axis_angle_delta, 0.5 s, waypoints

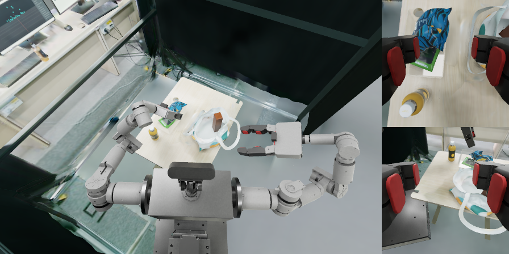R 314 -267 367, 18 85 -49, 98 -21 0, 106. L 568 154 230, 46 -23 -85, -45 -89 0, 106. Camera -132 -13 1346, 47 3 -88, 4 -100 -1

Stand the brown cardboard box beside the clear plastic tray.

right position: 0.0 0.0 0.0
left position: -1.8 -3.0 3.8; rotation: -0.26 -0.50 -0.83 6.4
